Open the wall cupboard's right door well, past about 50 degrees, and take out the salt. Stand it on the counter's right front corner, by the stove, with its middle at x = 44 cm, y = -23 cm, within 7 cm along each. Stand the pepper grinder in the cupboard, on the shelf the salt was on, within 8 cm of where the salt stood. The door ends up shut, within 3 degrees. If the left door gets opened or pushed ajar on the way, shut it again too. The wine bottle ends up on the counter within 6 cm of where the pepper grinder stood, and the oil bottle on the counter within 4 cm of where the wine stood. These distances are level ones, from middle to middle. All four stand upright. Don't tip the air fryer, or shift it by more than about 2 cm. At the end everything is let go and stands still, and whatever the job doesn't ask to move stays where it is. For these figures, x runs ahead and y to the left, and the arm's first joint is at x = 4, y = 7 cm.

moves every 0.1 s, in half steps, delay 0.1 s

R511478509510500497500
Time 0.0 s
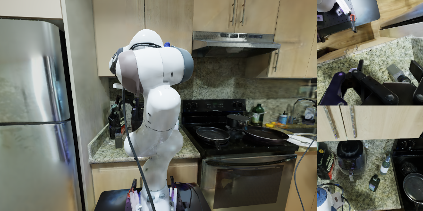C510 R448548449484598488403486520088e499488342

R521456517517500495500
R534428524527502492500
R541418528531502491500
R543412534533502491500
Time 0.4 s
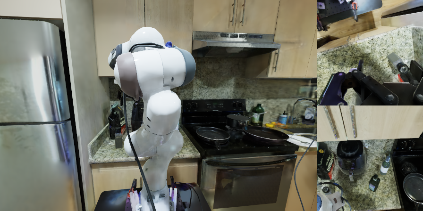C510 R454535454488599506403487519088e499491338

R542414532533502491500
R543414534533502491500
R542414532533502491500
R542412532533502491500
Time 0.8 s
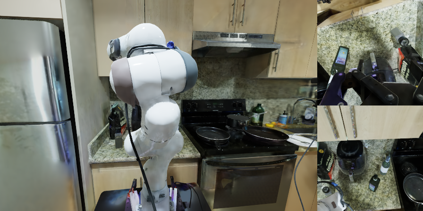C510 R462516461495595531402489517088e498494332

R543414534532502489500
R543414536532502489500
R541412536535502490500
R542412538535500490500
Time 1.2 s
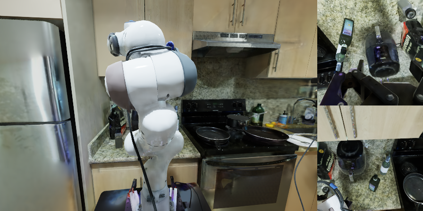C510 R471496469503584554402492516088e497497329

R541414536533500491500
R543414542533502491500
R542412544533502491500
R540414545533502491500
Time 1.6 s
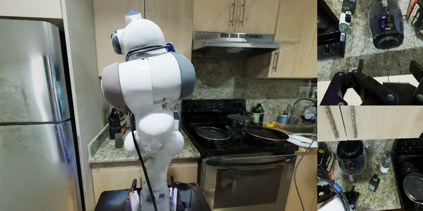C510 R480477477508567574401495515088e495497328

R540414547533502491500
R539414549533502491500
R539414551531502491500
R537418550531502491500
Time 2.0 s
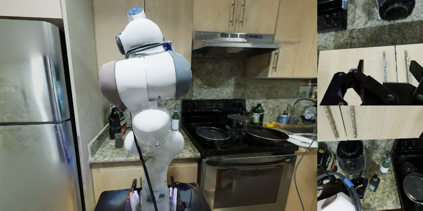C510 R488458487513547588401498516088e493495331

R535420550529502492500
R525442539523502493500
R521456529515502496500
R510478512508500498500
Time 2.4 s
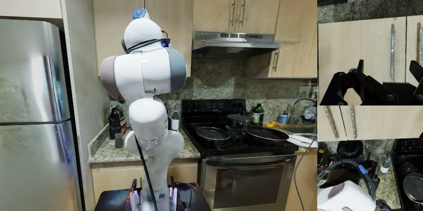C510 R494445495516530594401500517088e492492335

R503492503
hold
hold
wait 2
R494504523500494500488
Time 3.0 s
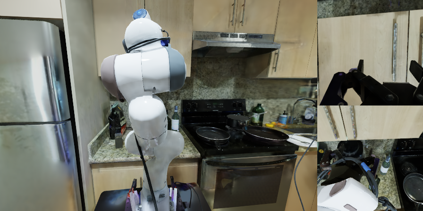C510 R494444496516529594401500517088e492491337

R486508546502488499488
R481510566504484499478
R483508565504484501487
R481506559502484501477
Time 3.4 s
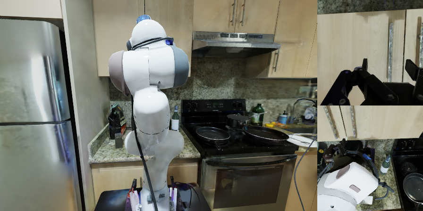C510 R490447507507528596400500507065e496488343

R484504561502486499487
R487502564502488499481
R489502563502490501489
R494498539502494501492
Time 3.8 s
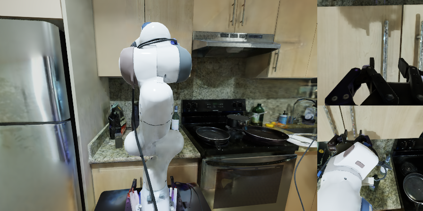C510 R487449520498527596400500498045e499484353

R496496530502498499494
R497498528500498500495
R496500537
R497498534
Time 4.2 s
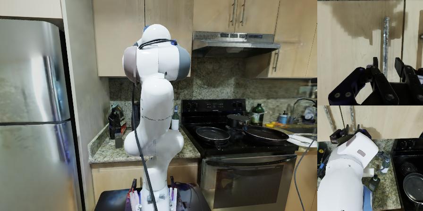C510 R487449526497527596400500497038e500483359

R500496515
R501498510
R499498513
R499498519
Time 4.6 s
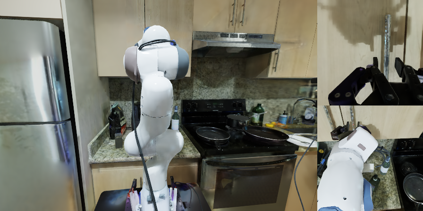C510 R487449529497526596400500497038e499482362

R499496519
R501496516
R500498515
R501498510501498502462
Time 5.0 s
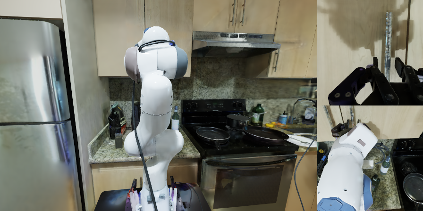C510 R486449532497526596400500497038e499481365

R499498504501498502462
R501496502500500500464
R500498500500500500474
R502498501500500500484
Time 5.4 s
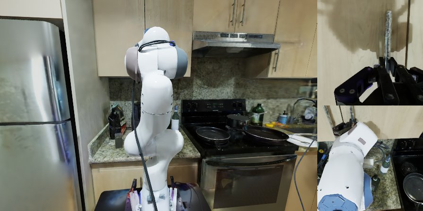C510 R486449532496526596400500496013e499481366

R507498502500500500487
R507498502500500500487
R506498500502502499487
R506498500
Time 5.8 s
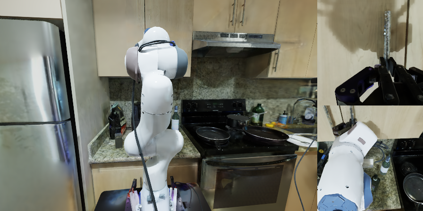C510 R486449532495526596400500495013e499481366

R507498502
R506498500
R506498500
R508498485500498500490
R512500468500494500490
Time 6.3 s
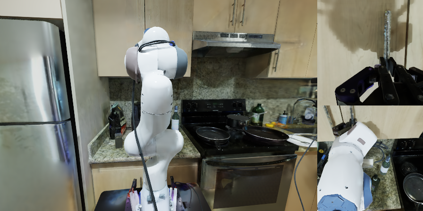C510 R486449532495526596400500495013e500482364

R517500443500490500490
R522500431500490500490
R526498430500490500490
R527498434500488500490
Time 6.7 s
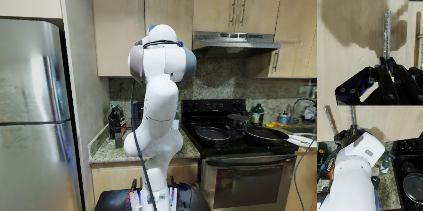C510 R489449519488527596401500487013e506485354

R530498437502488499490
R534498436502488499490
R538498435502488499490
R538498437500488500490
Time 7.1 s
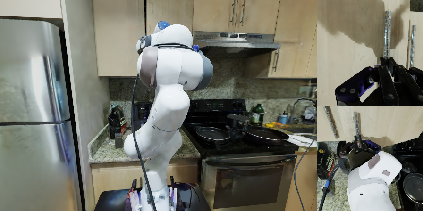C510 R494449506479526594403500478013e515490344

R541498440501490502490
R544498444500490500490
R547498445502488499490
R549498447502488499490
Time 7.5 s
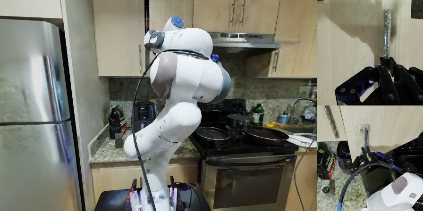C510 R502449493470527592405500469013e525498336

R552498448502490499490
R553498452500490500490
R555498453500490500490
R558498455500488500490
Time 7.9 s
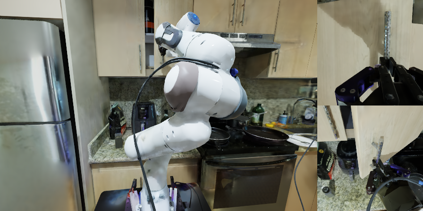C510 R511449482462526588408500460013e533506331

R559498458502490499490
R559498460502490499490
R561498464500490500490
R563498466500490500490
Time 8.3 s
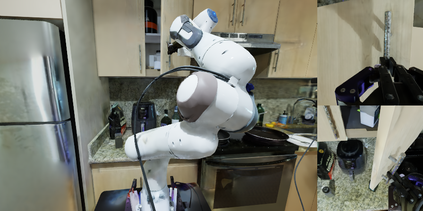C510 R522449473454526585412500452013e540513329

R566498469500488500490
R567498471502490499490
R568498475500490500490
R568498477500490500490
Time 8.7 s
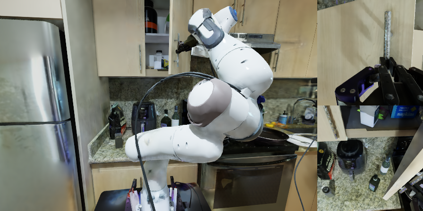C510 R535449465446526580417499444013e546517331

R569498480499488498490
R567498485502490499490
R542498494
R535498498500498500490
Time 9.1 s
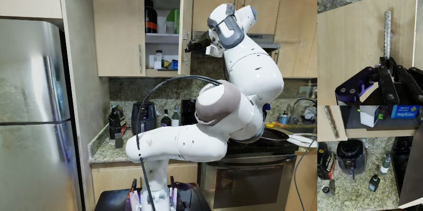C510 R548449461440525576422499438013e551519335

R533498499499496498490
R541498497499494498490
R537498500500496500490
R526498503499498498490
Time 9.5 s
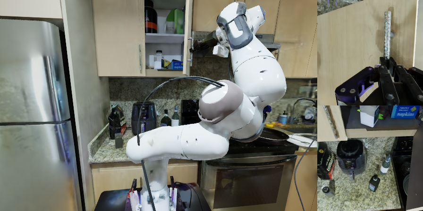C510 R554449459436525573425499434013e554519338

R520498505
R520498505499500498490
R520498505502500499490
R520498505
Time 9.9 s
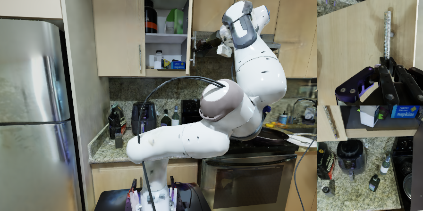C510 R557449459435526572426500433013e555519340

R518498505500500500490
R514498504
R508498506
R504498507
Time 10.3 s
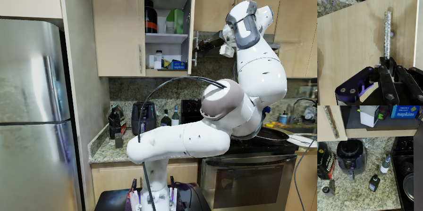C510 R559449458434526571427499432013e556519342

R502498508
R502498508
R502498508
R502498508
R502498508
R502498508
R502498508502502499518
R502498508502502499518
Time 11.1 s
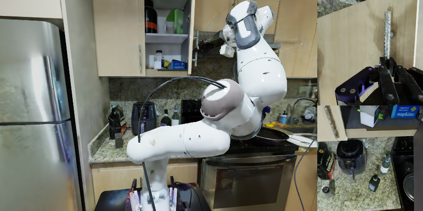C510 R559449458434526571427499432013e556519342

R502496508501502498518
R498498501499500498510
R514496477
R529498456500502500500
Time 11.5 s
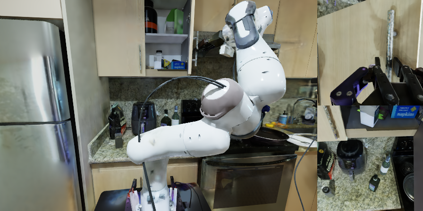C510 R560448459435526572426500433031e555519341

R527494440498510501500
R512488438498516499500
R484480442496524495500
R471478448497530497500
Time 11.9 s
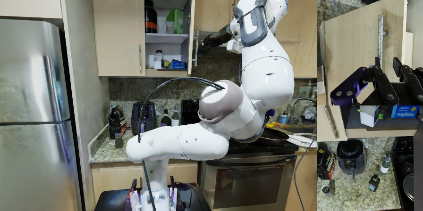C510 R564446445443527578419500441031e550519334

R454478461497532497500
R447480467495530497500
R443478477496528499500
R445476482498530499500
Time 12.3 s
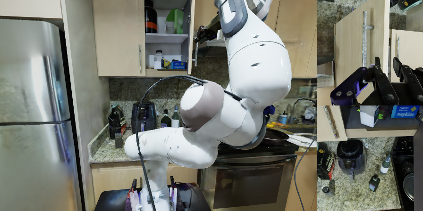C510 R553440438463531588408500461031e536517322

R443476495498528499500
R440476500496526499500
R442474514496520499500
R444474522498516499500
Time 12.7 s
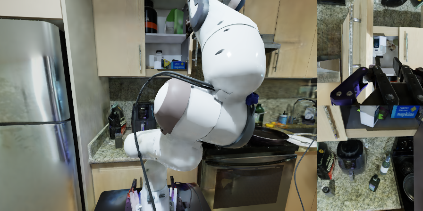C510 R541435437480534592402500479031e523514317

R449476531499512498506
R450478537500510500506
R454480542500508500514
R457480546500506500509
